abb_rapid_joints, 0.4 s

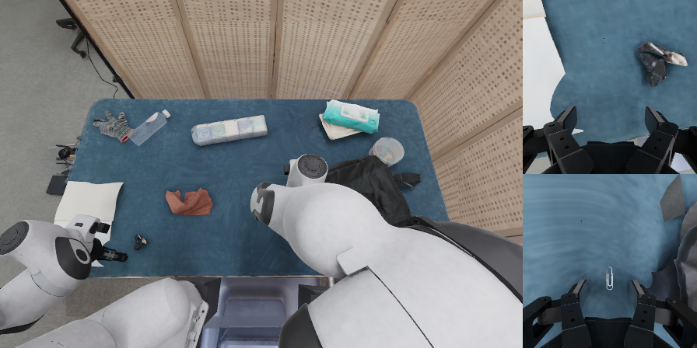R joints 74 17 -43 -154 41 163 -57, 362 -102 21, 1 0 -100, 8 -100 0, 50. L joints 34 -6 32 -175 18 164 9, 130 485 37, -6 -6 -100, -11 -99 7, 77. Camera 134 2 851, 36 2 -93, 8 -100 0
T_ROB_R: MoveAbsJ [74.4,16.6,-43.2,-154.5,41.0,163.0,-56.7], vmax, fine, tool0;
T_ROB_R: g_MoveTo 49.7;
T_ROB_L: MoveAbsJ [33.6,-6.2,32.2,-174.7,17.7,164.0,9.5], vmax, fine, tool0;
T_ROB_L: g_MoveTo 77.5;

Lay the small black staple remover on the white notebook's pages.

T_ROB_R: MoveAbsJ [75.2,16.0,-43.9,-155.1,40.2,162.8,-56.1], vmax, fine, tool0;
T_ROB_R: g_MoveTo 49.9;
T_ROB_L: MoveAbsJ [33.8,-12.1,22.3,-172.2,12.5,149.3,-25.8], vmax, fine, tool0;
T_ROB_L: g_MoveTo 77.7;
